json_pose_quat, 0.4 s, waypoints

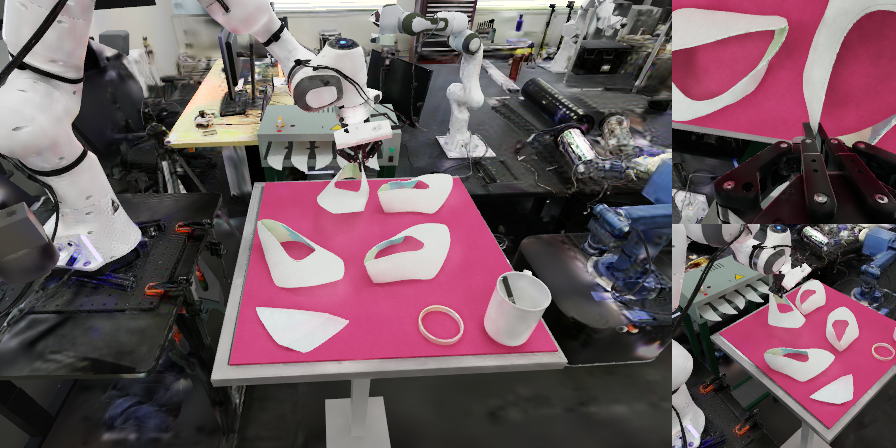R 634 229 104, 17 16 -97, -98 -6 -18, 7. Camera 531 -680 632, 2 78 -63, 100 -4 0
{"arm": {"position": [0.634, 0.229, 0.104], "rotation": [0.117, -0.727, 0.676, -0.011], "gripper": 0.007}}

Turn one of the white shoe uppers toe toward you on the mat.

{"arm": {"position": [0.624, 0.227, 0.154], "rotation": [0.105, -0.728, 0.677, -0.006], "gripper": 0.000}}
